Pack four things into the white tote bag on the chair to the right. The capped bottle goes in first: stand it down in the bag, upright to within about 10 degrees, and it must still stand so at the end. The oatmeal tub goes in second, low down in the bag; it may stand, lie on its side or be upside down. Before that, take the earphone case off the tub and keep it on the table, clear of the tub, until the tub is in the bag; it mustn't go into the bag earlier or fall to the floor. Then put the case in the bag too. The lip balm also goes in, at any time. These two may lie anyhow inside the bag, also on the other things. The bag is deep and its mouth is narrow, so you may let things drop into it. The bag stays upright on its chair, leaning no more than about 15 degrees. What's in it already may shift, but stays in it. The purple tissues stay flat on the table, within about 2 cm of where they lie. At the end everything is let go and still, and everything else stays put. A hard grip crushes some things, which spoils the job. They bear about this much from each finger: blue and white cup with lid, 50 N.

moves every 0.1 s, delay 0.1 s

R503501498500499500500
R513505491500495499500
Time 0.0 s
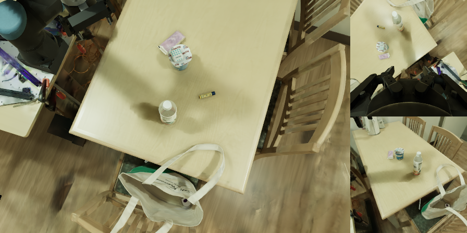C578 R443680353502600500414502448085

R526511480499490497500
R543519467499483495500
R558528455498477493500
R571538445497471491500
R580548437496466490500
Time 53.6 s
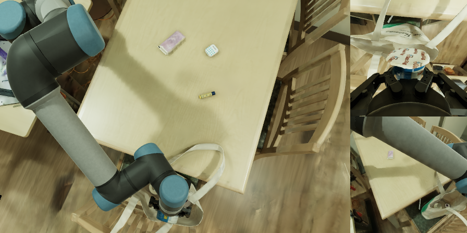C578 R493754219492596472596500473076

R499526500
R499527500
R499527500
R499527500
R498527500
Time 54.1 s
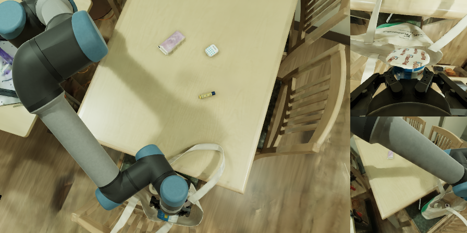C578 R493762219492596472596500473076

R498526500
R498526501501500500490
R498527501
R499526501
R499527501502500500490
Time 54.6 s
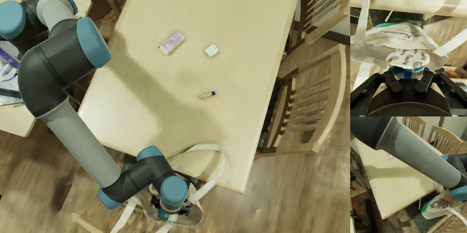C578 R493769219492596472596500473076

R500526501
R500526501503500499490
R501525501504500499490
R502525501505501498490
R503525501505501498490
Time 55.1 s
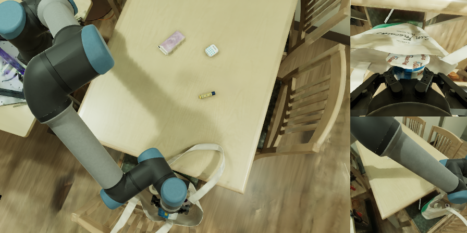C578 R493777220492597475596501473076

R504525502507501498490
R504525503508501497490
R505524504509502497490
R505524505511502496490
R506524505512503496490
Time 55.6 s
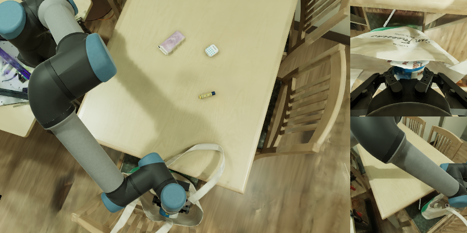C578 R494784220495598483596500472076

R507523505513503496490
R507523506513503496490
R507523506514503495490
R507523506514503495490
R508523507516503495490
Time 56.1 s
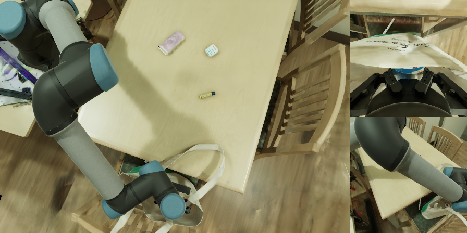C578 R496791222499600496595500469076

R508523507518503494490
R507520506514503495490
R505516504510502497490
R504512503506501498490
R502508502503501499490
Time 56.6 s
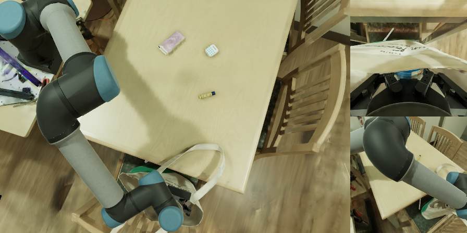C578 R498797224503599510594500467076

R502505501501500499514
R501503501501500499509
R501502500500500500509
R500501500500500500509
R500501500500500500509
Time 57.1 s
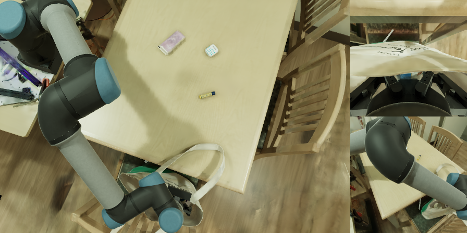C578 R499798224504599512594500467085

hold
hold
hold
hold
hold
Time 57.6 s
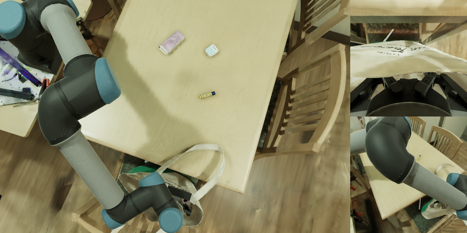C578 R499798224504599512594500467085

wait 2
R500494500
R500488499
R500483499
R500477499
R500474499
R499473499
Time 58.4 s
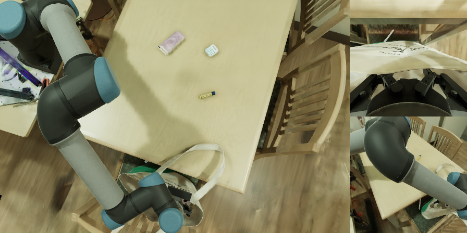C578 R499795224504599512594501467085

R499472498
R499471498
R499471498
R499471498
R499471499
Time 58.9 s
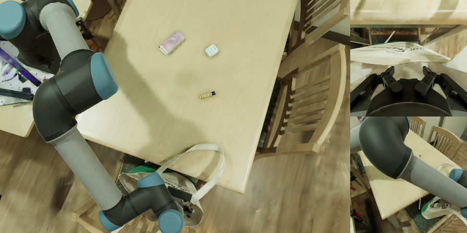C578 R499789224504599512594501467085

R499471499
R499471499
R499471499
R499471498
R499471498
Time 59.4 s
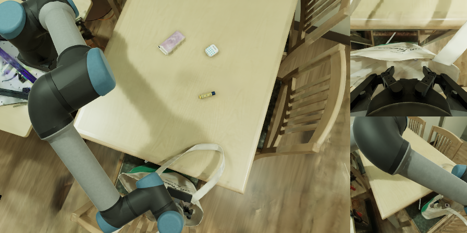C578 R498781224504599512594501467085

R499471498
R500471498
R500470498
R500469498
R500469497
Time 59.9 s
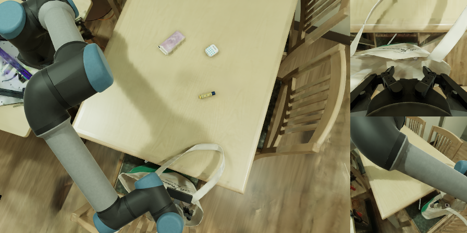C578 R498775224503599512594501467085

R500469497
R500468497
R500469497
R500469497
R500468497
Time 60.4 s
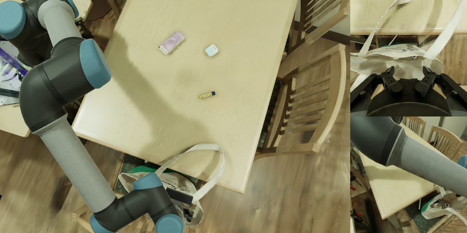C578 R498768223503599512594501467085

R500469497
R500469497
R500468497
R500469497
R500475498
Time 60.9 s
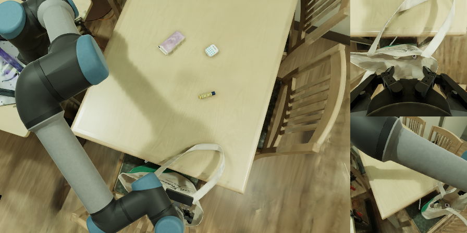C578 R498760223503599512594501467085

R500480498
R500486498
R500489498
R500491498
R500492498
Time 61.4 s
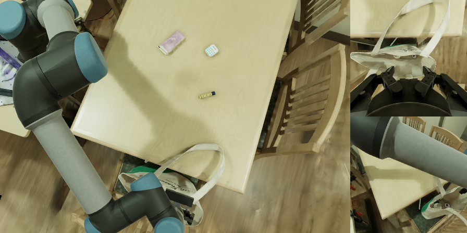C578 R498757223503599512594501467085

R500492498
R500494499
R500496499
hold
hold
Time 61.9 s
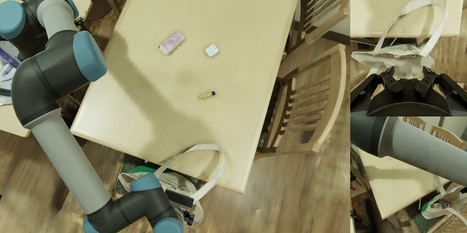C578 R498755222504599512594500467085

hold
R500502501
R500502501
R500502501
R500502501
R500502501
R500502501
R500502501
R502502503500499500500
R509503511500495500500
R519504522499489499500
R532505538499481499500
R545505554498472498500
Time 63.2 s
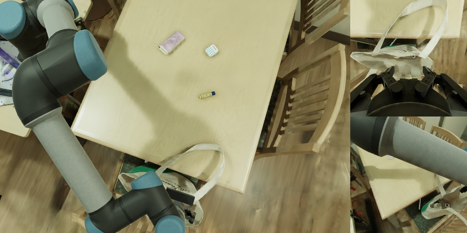C578 R500756225504599511596500472085

R556505572498464498500
R565506589497456497500
R570507605497450497500
R555505585497460498500
R556505596497456497500
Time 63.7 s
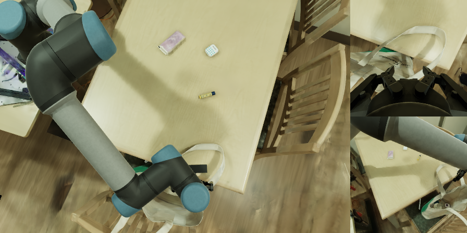C578 R518759249501599510599497512085

R556506608497451497500
R559507627497443497500
R547505605498454498500
R545506616498449497500
R541507626497446497500
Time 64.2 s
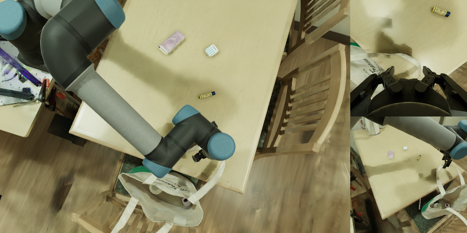C578 R534761281499600508581496558085

R531505602498456498500
R529506616498451497500
R524506626498447497500
R518504602498457498500
R514505614498452498500
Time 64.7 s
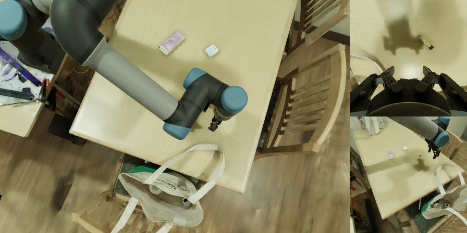C578 R543764315499600505542496591085

R509505620498449498500
R504506630498445498500
R501504604498456498500
R497504604498455498500
R492504601498457498500
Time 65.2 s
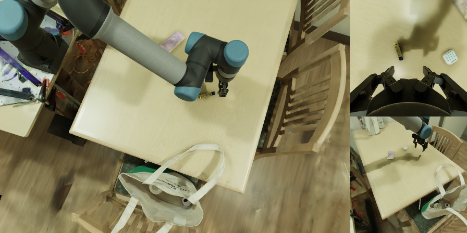C578 R545766348499600503493497600085

R489504601498456498500
R486503598498457498500
R485503587498462499500
R486502571499468499500
R489501552499477499500
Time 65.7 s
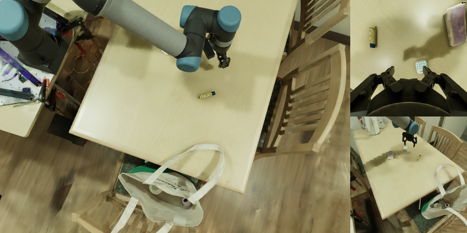C578 R542767374499600501456499590085

R493500533500485499500
R496499519500491499500
R498498510500495500500
R499498505
R500498503
